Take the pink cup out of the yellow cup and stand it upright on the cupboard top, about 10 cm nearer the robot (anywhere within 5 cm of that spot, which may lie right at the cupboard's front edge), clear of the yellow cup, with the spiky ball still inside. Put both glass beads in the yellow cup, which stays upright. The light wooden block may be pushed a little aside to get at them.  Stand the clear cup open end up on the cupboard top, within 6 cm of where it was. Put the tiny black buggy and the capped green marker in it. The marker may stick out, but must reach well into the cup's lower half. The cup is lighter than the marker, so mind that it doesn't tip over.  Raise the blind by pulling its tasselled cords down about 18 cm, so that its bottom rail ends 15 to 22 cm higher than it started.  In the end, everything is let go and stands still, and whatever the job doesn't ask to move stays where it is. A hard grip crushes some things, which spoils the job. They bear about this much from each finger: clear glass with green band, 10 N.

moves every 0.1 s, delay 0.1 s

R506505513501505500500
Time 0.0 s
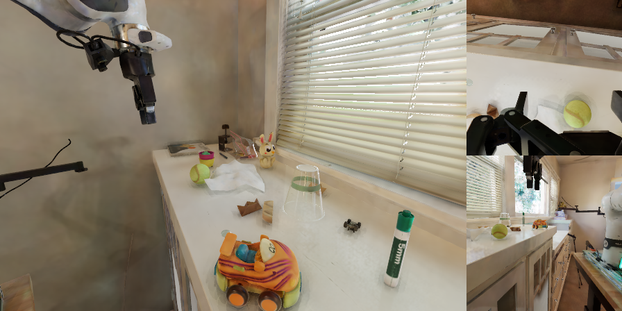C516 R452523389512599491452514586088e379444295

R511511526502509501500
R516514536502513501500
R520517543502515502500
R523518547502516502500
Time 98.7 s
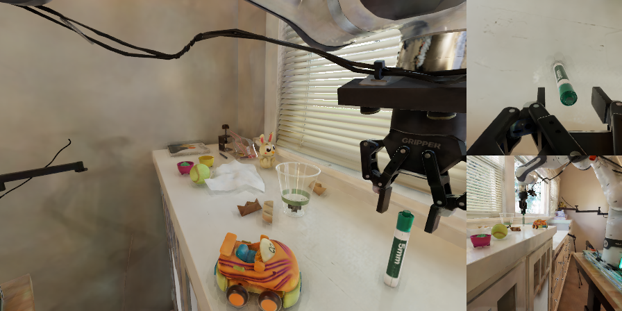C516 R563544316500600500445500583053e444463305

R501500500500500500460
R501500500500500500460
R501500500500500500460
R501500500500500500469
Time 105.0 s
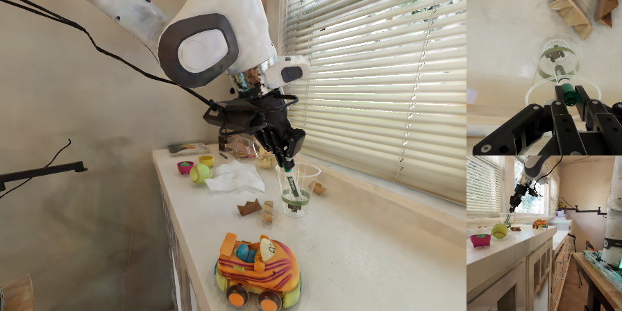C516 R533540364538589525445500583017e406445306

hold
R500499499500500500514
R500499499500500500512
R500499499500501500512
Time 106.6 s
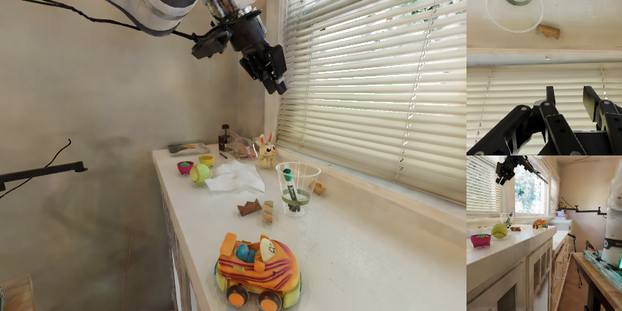C516 R531499386556579526458500591036e395443306

R523441544503513492500
R524441545505510487500
R525441545507506482500
R525441545508504479500
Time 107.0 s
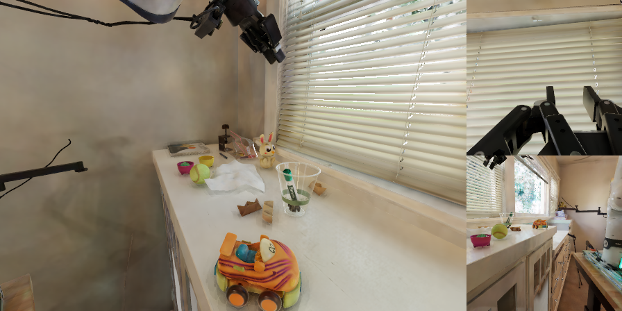C516 R533480400566571524466500594036e399444309

R525441546510502476500
R524440548510500475500
R524439549511500475500
R524438549511499475500
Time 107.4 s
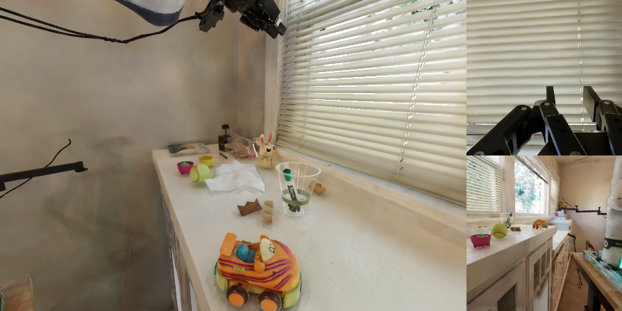C516 R536463414582550529466501594036e403445311

R524437550511499475500
R524436551512499475500
R524436552512498475500
R522454539510499482500
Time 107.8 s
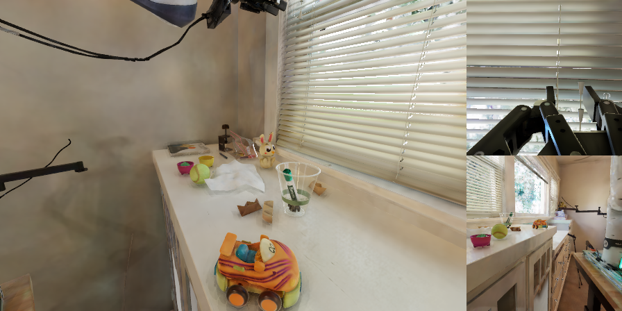C516 R538444427591525534464503593036e410447315

R520472524507500490500
R518486511505501496500
R516491503504502497500
R513493500503502498500
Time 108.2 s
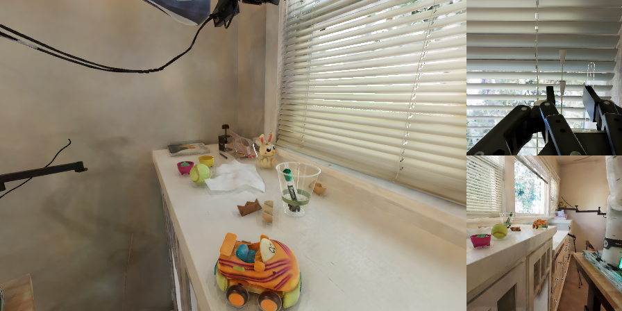C516 R540437435592513538462501592036e417449318

R511495500502502498500
R509497500
R507499499
R504500500
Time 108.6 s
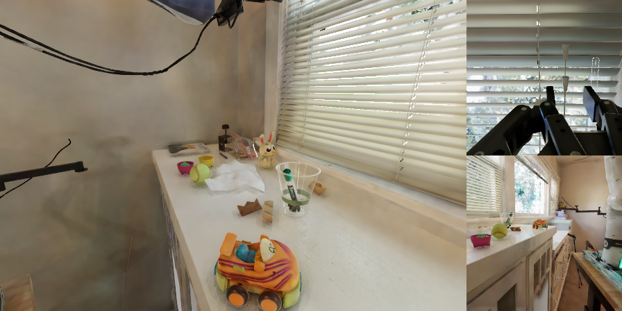C516 R543435435592511537463500593036e419450319

hold
hold
R498500499
R498500498
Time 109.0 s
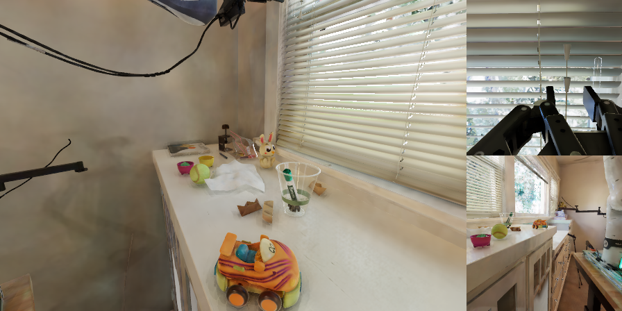C516 R544435436592511537463500593036e420451320

R499501498
R499501498
R510497504
R518494510
R521493512
R524495516
R524498517
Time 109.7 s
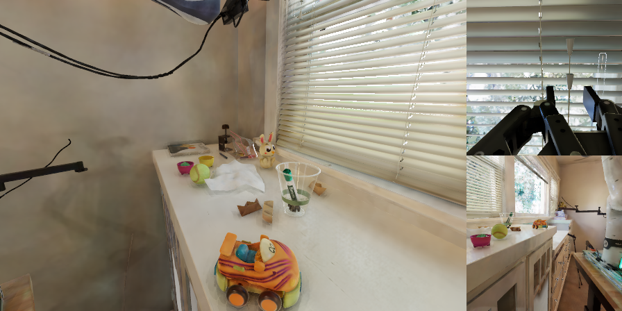C516 R547433436593510535464500593036e423453322

R522499516
R520499514
R517500512
R514500511
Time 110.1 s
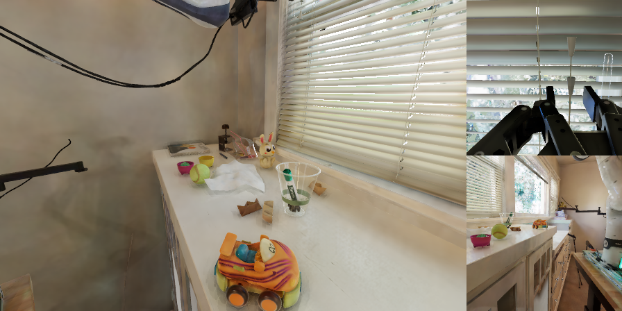C516 R552433439593509535465500594036e428457325

R513501510
R512501509
R512502508
R510502507
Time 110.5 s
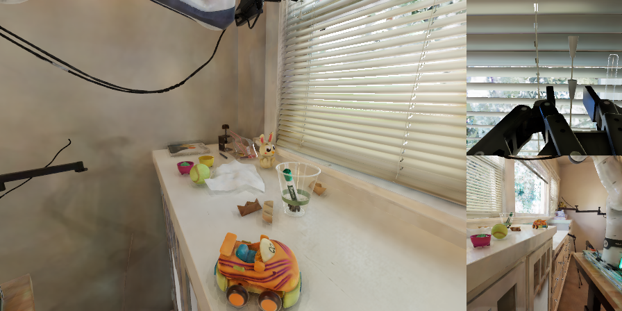C516 R556433441593509535465500594036e432460328

R507502506
R504502505
R502501505
R501501504
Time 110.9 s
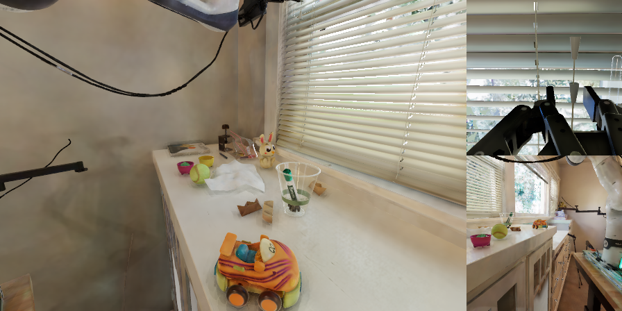C516 R558433442593509535464500593036e434461329

R501501503
R501502502
R501502501
hold
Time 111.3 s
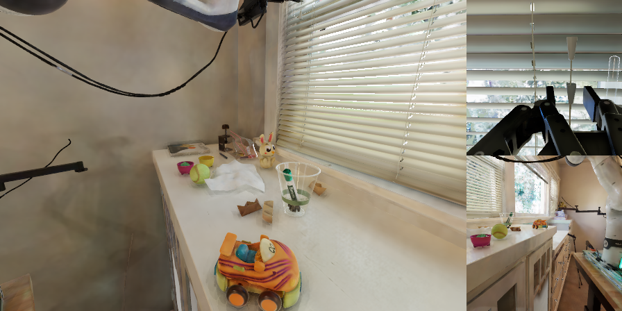C516 R558433443593511536463500593036e434462330

hold
hold
hold
hold
R499500500500500500464
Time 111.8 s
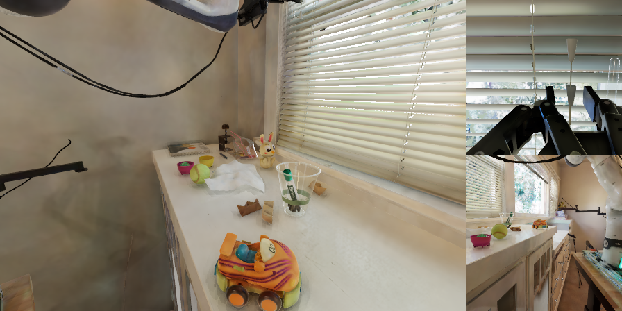C516 R558433443592511536463500593036e435463330

R499500500500500500464
R499500499500500500467
R499500499500500500477
R499500499500500500487
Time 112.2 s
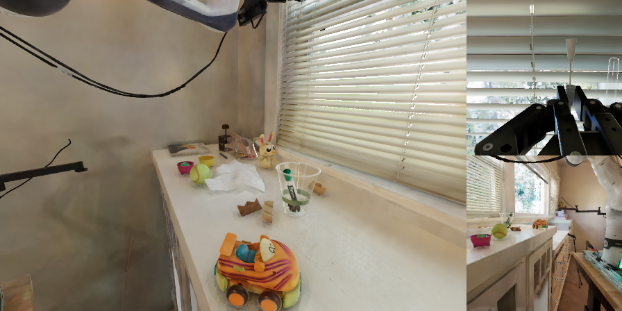C516 R558433443592511536463500593011e434462330

R499500499500500500491
R499500499500500500491
R499500499500500500491
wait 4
R492503496
R484506492
R479516489
R476526487
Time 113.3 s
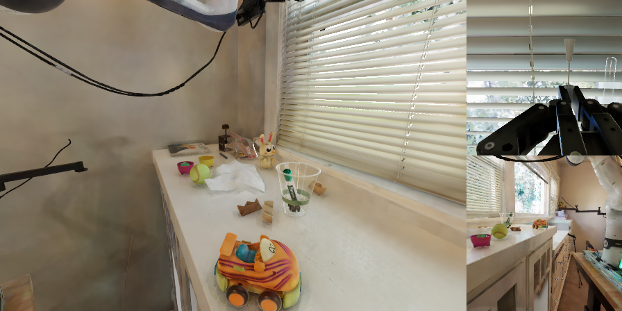C516 R556433443592511537463500593009e433461329

R481541487
R487556488
R493559491
R495565492
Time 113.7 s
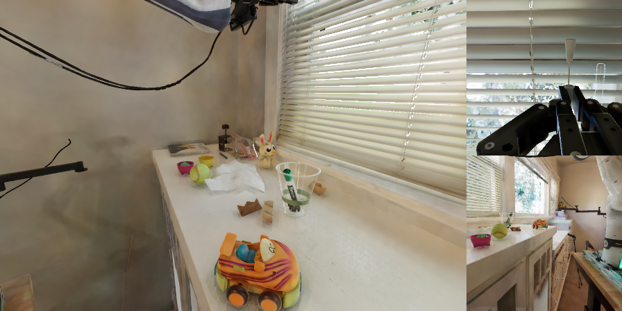C516 R551438441593509536464500593009e427456325

R495567493
R495561495
R494564495
R493565496
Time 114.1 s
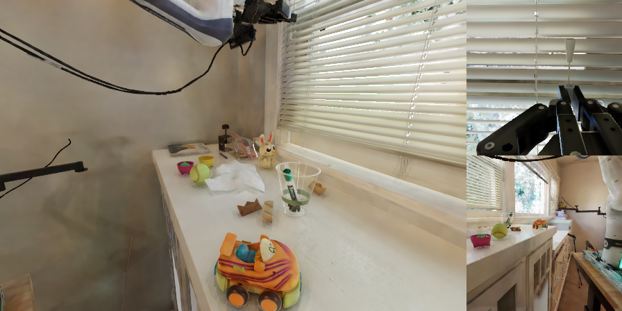C516 R551450440593509536464501593009e425454324

R493560496
R493562497
R492560497
R492559498
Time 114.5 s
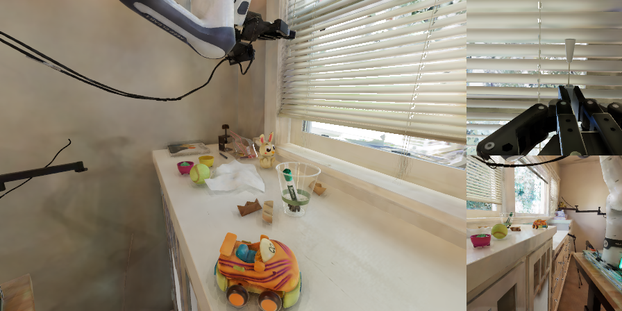C516 R550462439593509536464501593009e424454323

R493549499
R493545499
R494541499
R494539499
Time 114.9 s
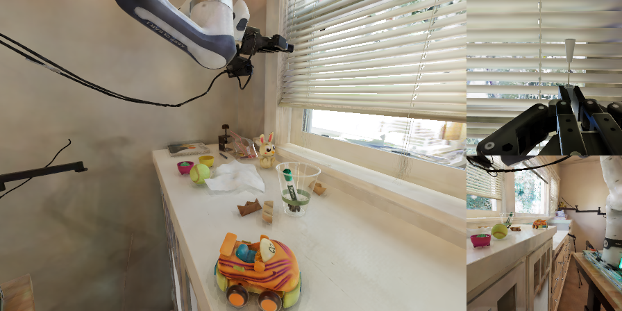C516 R549470438593509536464501593009e424454323

R494538499
R495536499
R495534499
R495533499
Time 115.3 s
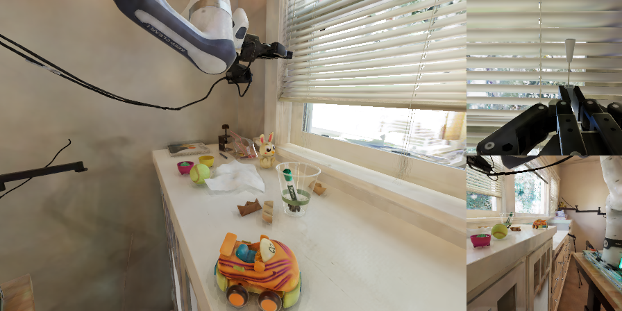C516 R549475438593509536464500593009e424454323

R495533499
R495533500
R495530500
R496527500
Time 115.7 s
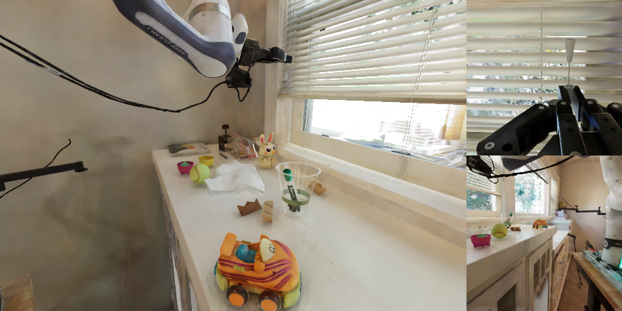C516 R548478438593509536464500593009e424454323

R496524500
R496523500
R496523501
R496523501
R496523501
R496523501
R498514500
R500504500
R500504500500499502527
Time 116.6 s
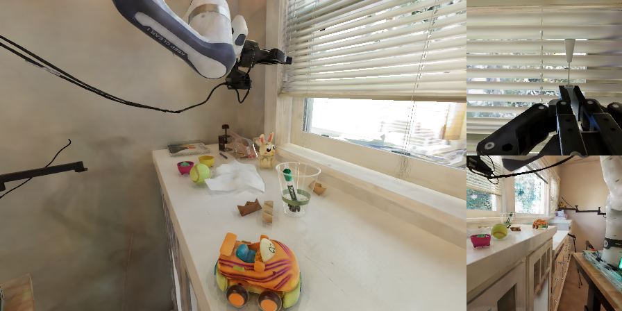C516 R548478438593509536464500593009e424454323

R500504500500499502527
R499504501500499501526
R498504502499499501516
R498503503499498501507
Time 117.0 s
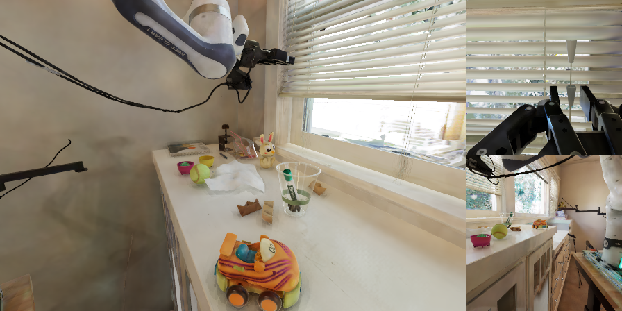C516 R549479437593510535465500594032e424454323

R498502503
R499501502
hold
hold
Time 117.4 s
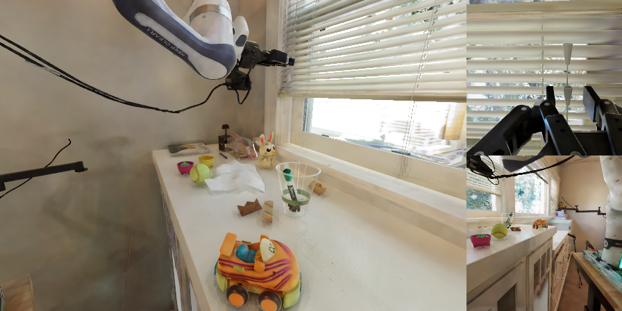C516 R549480437593511536463500593036e424454323

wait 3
R500498500
R500498500
R487497495
R474496490
R475497490
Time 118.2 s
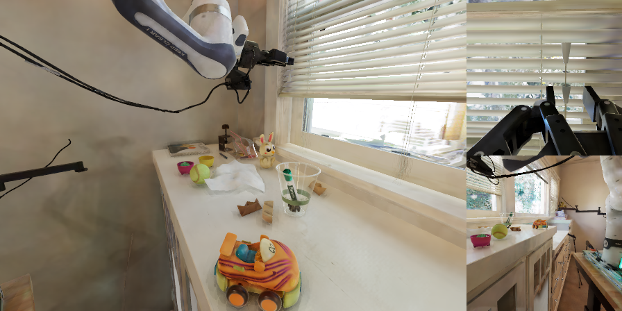C516 R548479438592511537463500593036e423453323

R469498486
R468499484
R469501483
R476502485
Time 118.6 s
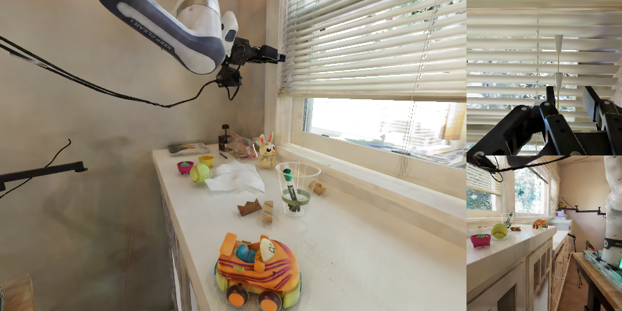C516 R540477436592511538462502592036e418450320

R478502486502502500500
R481502487502502500500
R483503488502502500500
R484502489502502500500
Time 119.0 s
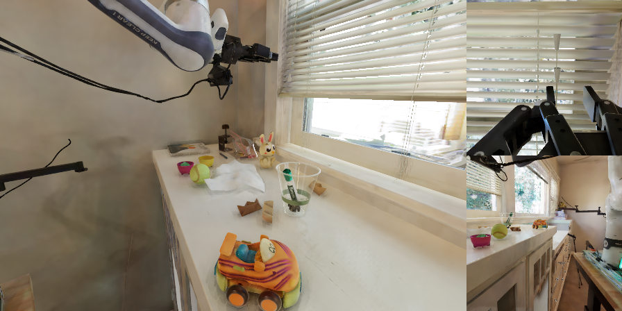C516 R535477434592511538462502592036e412448318

R485502490502502500500
R486501491502502500500
R487501491502502500500
R487501492502502500500
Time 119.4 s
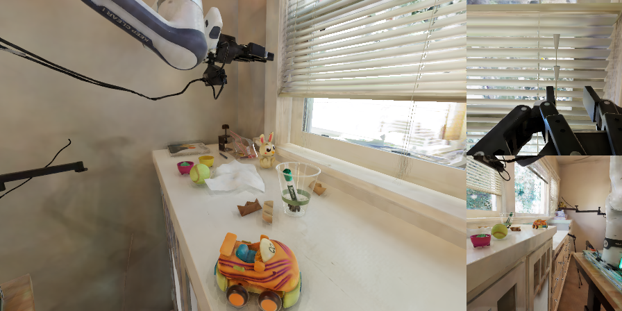C516 R532477432592512538462502592036e409447316

R490502493502502500500
R493502494502502500500
R495502495502502500500
R497502496502502500500
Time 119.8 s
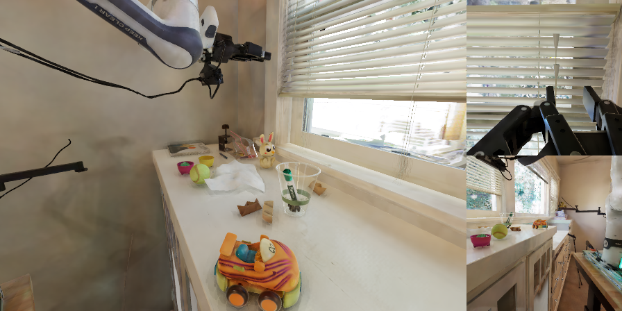C516 R530476431592512538462502592036e407446315

R497502496502502500500
R497502496502502500500
R498501497
R498500498
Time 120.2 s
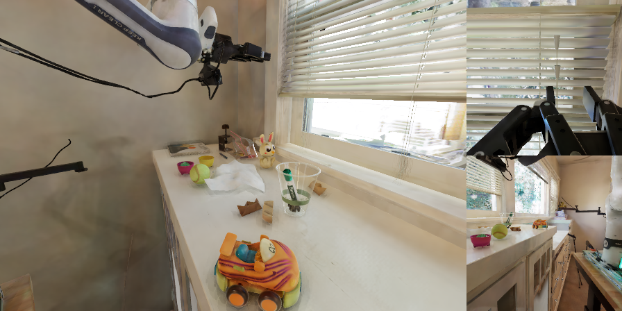C516 R529477430592512537462500593036e407446315

hold
hold
hold
hold
